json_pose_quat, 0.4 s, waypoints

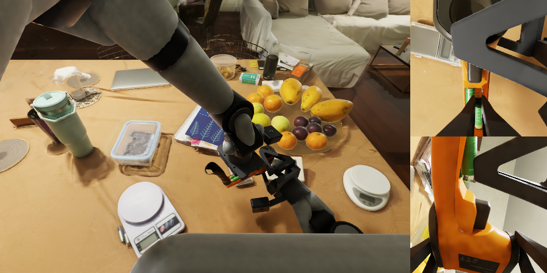R 407 -99 148, 86 50 -1, -11 20 97, 72. L 375 -39 141, 15 -23 -96, -87 -49 -1, 6. Base. Camera 63 59 591, 70 1 -71, 1 -100 0
{"right": {"position": [0.407, -0.099, 0.148], "rotation": [0.420, 0.280, 0.653, 0.565], "gripper": 0.072}, "left": {"position": [0.375, -0.039, 0.141], "rotation": [0.064, 0.856, -0.499, 0.122], "gripper": 0.006}, "base": [0.000, 0.000, 0.000]}

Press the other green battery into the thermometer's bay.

{"right": {"position": [0.407, -0.098, 0.150], "rotation": [0.423, 0.281, 0.650, 0.566], "gripper": 0.032}, "left": {"position": [0.371, -0.031, 0.130], "rotation": [0.059, 0.855, -0.502, 0.116], "gripper": 0.007}, "base": [0.000, 0.000, 0.001]}
